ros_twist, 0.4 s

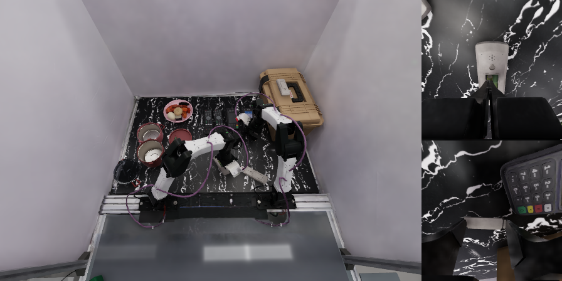R 395 -241 34, 8 19 -98, 92 -40 0, 61. L 200 -42 48, -28 -16 -95, -50 87 0, 0. Camera -179 32 952, 50 0 -86, -1 -100 0

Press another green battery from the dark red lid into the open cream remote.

right_twist: {linear: {x: 0.000, y: 0.000, z: 0.000}, angular: {x: 0.00, y: 0.00, z: 0.00}}
right_gripper: {position: 0.056}
left_twist: {linear: {x: 0.002, y: -0.001, z: -0.022}, angular: {x: 0.00, y: 0.00, z: 0.00}}
left_gripper: {position: 0.000}
